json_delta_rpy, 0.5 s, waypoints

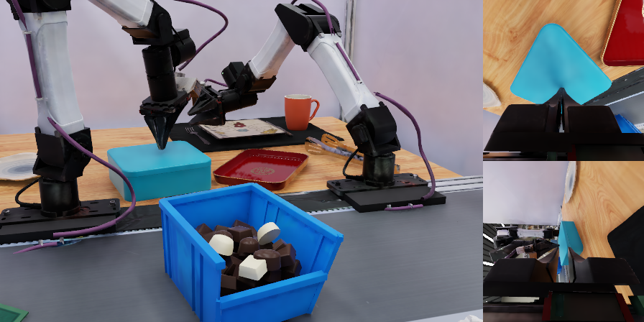R 370 14 103, -21 96 -16, 18 -12 -98, 22. L 182 107 89, 18 -15 -97, -61 -79 1, 0. Camera -860 203 354, 93 -24 -29, -25 -97 0

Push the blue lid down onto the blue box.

{"right": {"position": {"x": -0.1, "y": -0.1, "z": -0.2}, "rotation": {"roll": 0.0, "pitch": 0.1, "yaw": 0.0}}, "left": {"position": {"x": -19.9, "y": 21.5, "z": 54.6}, "rotation": {"roll": 1.8, "pitch": 1.7, "yaw": -0.1}, "grip": 0.19}}
